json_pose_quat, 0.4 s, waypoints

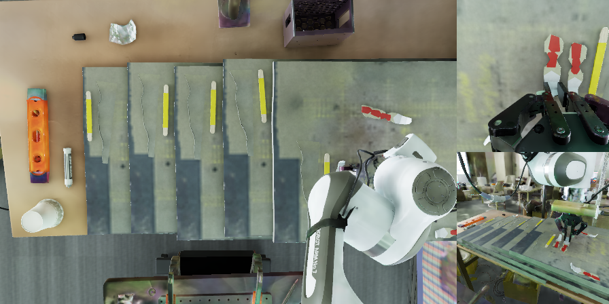R 522 -299 125, -1 -1 -100, -3 100 -1, 18. Camera 614 9 1046, -6 -1 -100, 2 -100 1
{"arm": {"position": [0.522, -0.299, 0.125], "rotation": [0.007, 0.013, -1.000, 0.007], "gripper": 0.018}}

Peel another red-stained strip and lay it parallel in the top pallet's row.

{"arm": {"position": [0.531, -0.305, 0.123], "rotation": [0.000, 0.010, -1.000, 0.001], "gripper": 0.000}}
